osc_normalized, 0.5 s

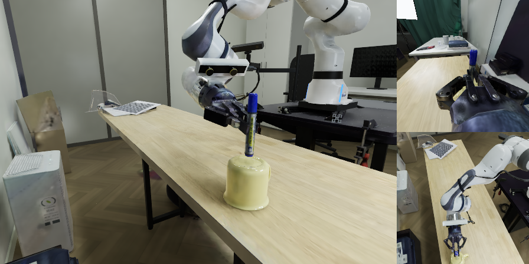R 715 201 159, 23 94 -26, 97 -24 0, 17. Camera 1060 501 266, -57 -78 -26, -81 59 0

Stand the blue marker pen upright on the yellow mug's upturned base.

[0.001, -0.001, -0.051, 0.000, 0.000, 0.000, 0.99]
